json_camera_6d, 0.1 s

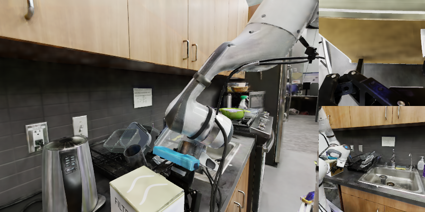R 19 315 430, -41 87 -29, -68 -7 73, 88. Camera 401, -2 -99 -12
{"arm": {"position": [0.019, 0.315, 0.430], "rotation": [-0.610, -0.493, -0.620, -0.681, -0.074, 0.729], "gripper": 0.088}}

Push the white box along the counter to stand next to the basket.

{"arm": {"position": [0.042, 0.288, 0.444], "rotation": [-0.571, -0.481, -0.665, -0.715, -0.108, 0.691], "gripper": 0.088}}
